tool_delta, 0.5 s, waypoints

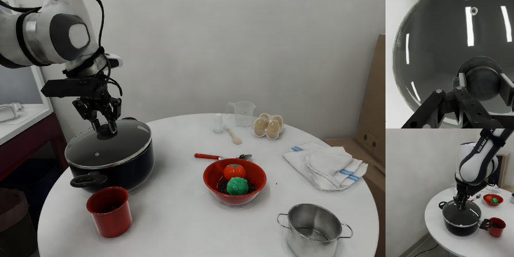R -268 289 628, 2 100 9, -98 0 21, 44. Camera 453, -3 44 90, 100 7 0

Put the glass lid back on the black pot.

R506501507500500500460
